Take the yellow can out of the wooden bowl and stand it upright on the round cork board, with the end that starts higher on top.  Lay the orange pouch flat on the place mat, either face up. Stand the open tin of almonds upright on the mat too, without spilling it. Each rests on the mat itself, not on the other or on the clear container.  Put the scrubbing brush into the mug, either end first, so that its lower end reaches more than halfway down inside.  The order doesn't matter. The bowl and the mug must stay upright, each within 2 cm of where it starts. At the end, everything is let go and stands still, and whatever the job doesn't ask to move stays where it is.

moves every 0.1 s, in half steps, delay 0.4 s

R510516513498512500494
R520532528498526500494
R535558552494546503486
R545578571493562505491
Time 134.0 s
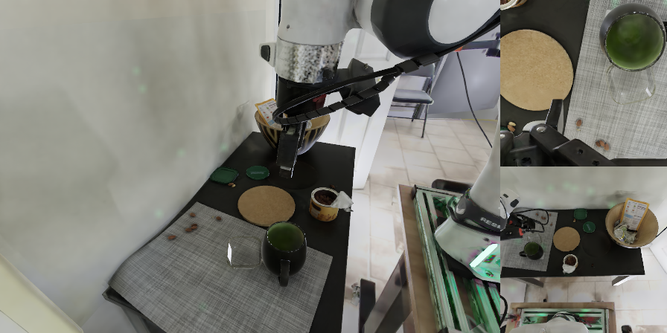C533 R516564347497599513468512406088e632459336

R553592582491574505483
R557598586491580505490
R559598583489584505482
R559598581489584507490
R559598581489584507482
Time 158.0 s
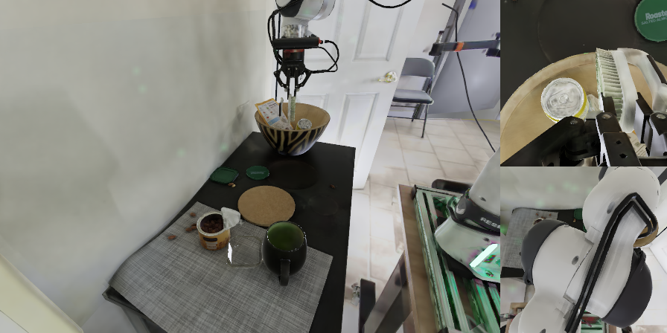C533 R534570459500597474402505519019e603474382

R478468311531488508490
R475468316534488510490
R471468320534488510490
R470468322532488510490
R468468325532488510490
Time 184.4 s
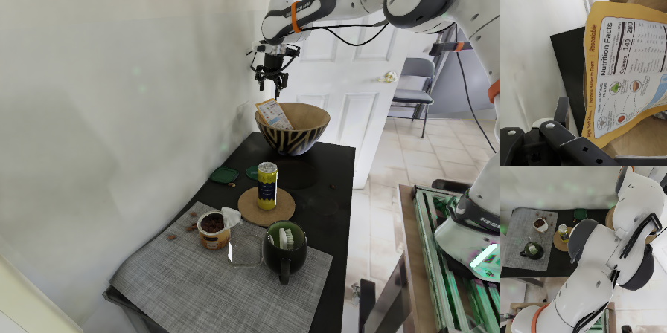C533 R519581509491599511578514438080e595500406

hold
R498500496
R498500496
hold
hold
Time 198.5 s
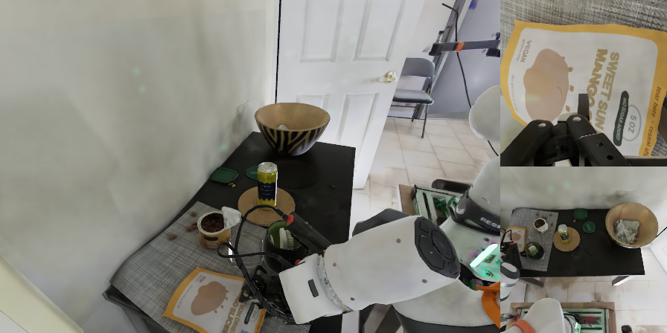C533 R497624311439577521573564475052e599495283

R494506503
R496504502
hold
hold
hold
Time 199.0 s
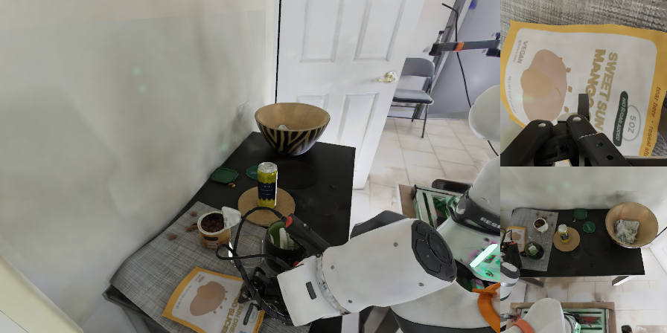C533 R496625311439577521572564475052e599496283

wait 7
R521492491
R542488485
R558450481497502494500
R568414479497502490500
R563366488494502483500
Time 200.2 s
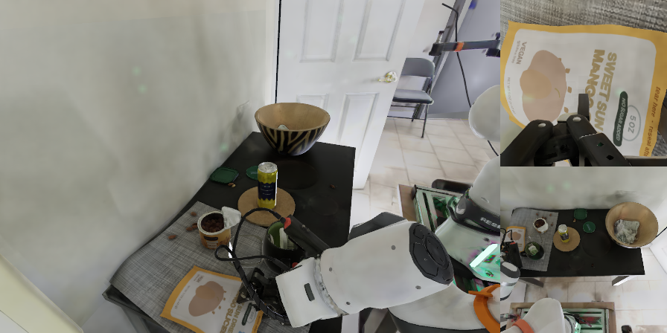C533 R496626311439576521572565476052e599497282

R560338492491504475500
R558342497488502469500
R562362496488500465500
R562412494488496467500
R558448493490496471500
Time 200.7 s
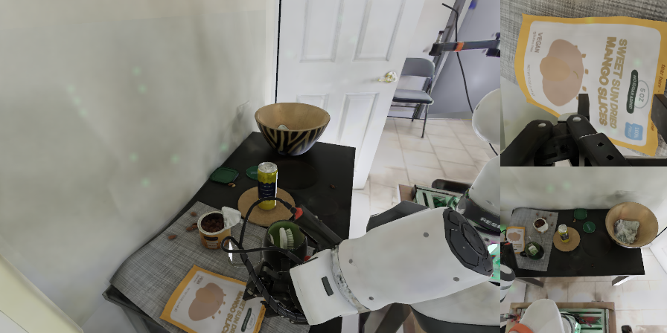C533 R499613308438576521572565476052e609489285

R546484496495494478500
R536502499498496486500
R529512502501496490500
R527514503503496492500
R523512503503496492500
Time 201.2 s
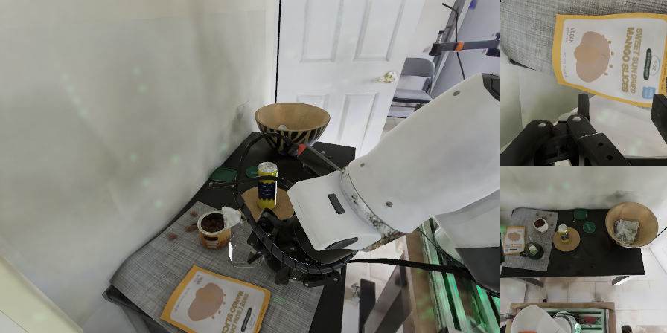C533 R503587307448584517578555470052e627470303

R520510501503496492500
R516508500503496494500
R510506501
R506502501
hold
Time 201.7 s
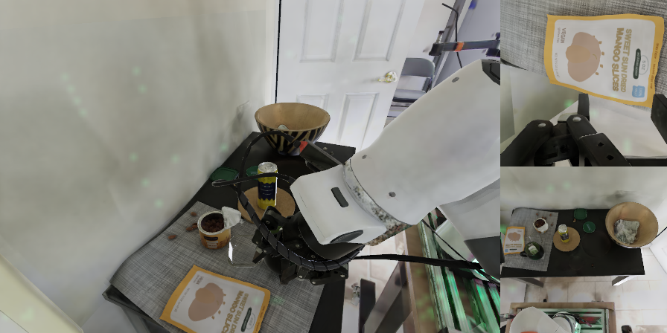C533 R505587307451585516580552470052e628468306

hold
hold
hold
hold
hold
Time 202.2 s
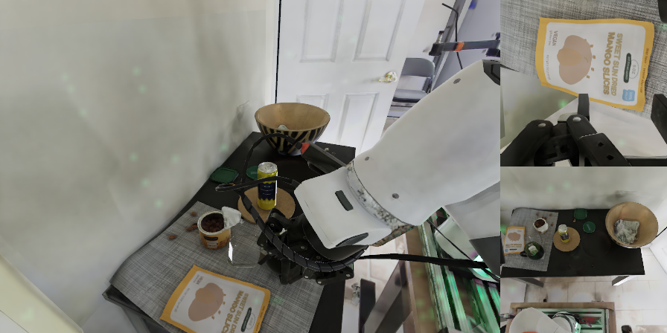C533 R507588307453586517582550472052e629468307

hold
hold
hold
hold
hold
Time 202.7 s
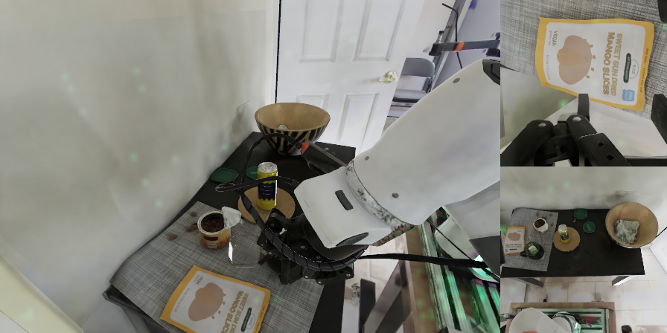C533 R507588307453586516582550472052e629468307

hold
hold
hold
hold
hold
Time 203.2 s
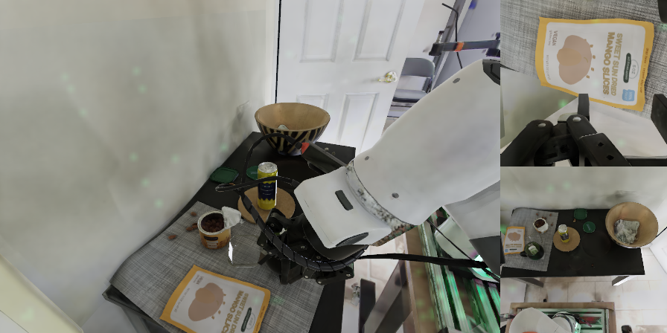C533 R507588307453586516582550472052e629468307

done
